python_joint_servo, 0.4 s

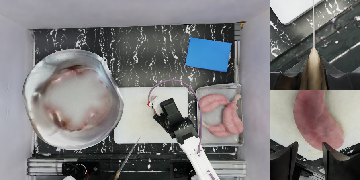R joints 25 106 81 -63 -7 -19, 289 -161 78, -1 13 -99, 70 -71 -10, 46. L joints -111 64 42 -56 -49 -71, 25 91 106, 65 -42 -64, -55 -84 -1, 20. Camera 455 0 852, -2 1 -100, 0 -100 -1
right.servo_j([0.437, 1.841, 1.418, -1.100, -0.127, -0.324])
right.gripper.move(0.046)
left.servo_j([-1.943, 1.121, 0.733, -0.969, -0.855, -1.241])
left.gripper.move(0.020)

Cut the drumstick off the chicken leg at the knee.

right.servo_j([0.368, 1.841, 1.420, -1.071, -0.188, -0.041])
right.gripper.move(0.000)
left.servo_j([-1.713, 1.200, 0.767, -0.725, -0.823, -0.978])
left.gripper.move(0.000)
